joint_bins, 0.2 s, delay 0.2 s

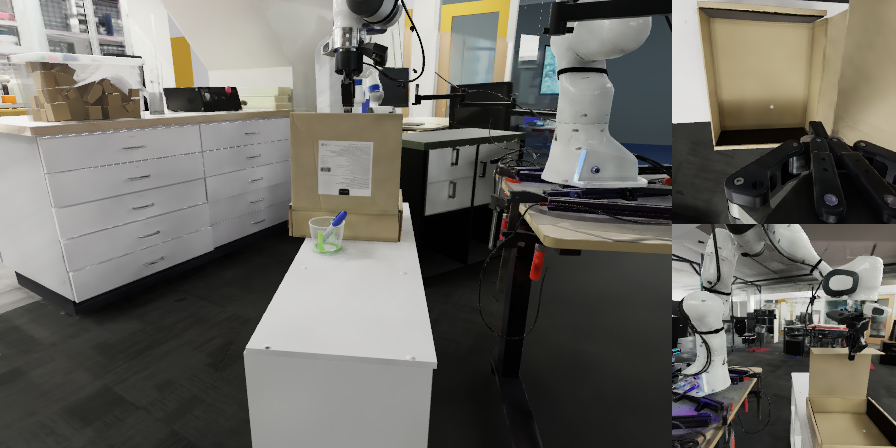R joints 13 13 -18 -120 19 130 -22, 568 -6 315, -3 17 -98, -9 98 18, 0. Camera 366 1119 388, 19 -93 -31, -98 -20 0

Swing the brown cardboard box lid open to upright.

128 129 128 129 128 127 129 1
